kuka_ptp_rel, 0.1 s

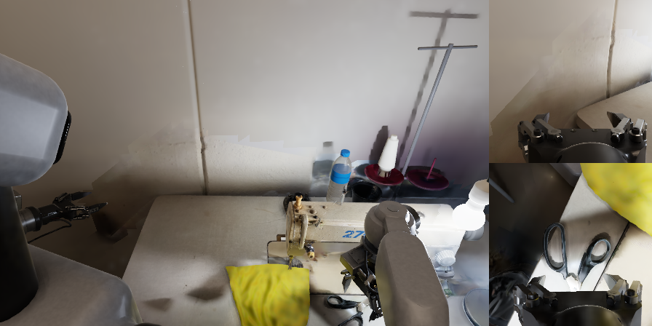R joints -143 -7 108 90 -3 39 -83, 404 -498 23, 0 0 -100, 69 72 0, 88. L joints 108 -52 -71 -135 -53 25 13, 417 316 133, 92 -28 -28, -28 -96 3, 88. Camera -107 -373 779, 77 28 -57, 34 -94 0

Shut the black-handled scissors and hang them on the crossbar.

R: PTP_REL {A1 -0.26, A2 -0.03, A3 -0.17, A4 -0.03, A5 -0.32, A6 -0.03, A7 0.48}
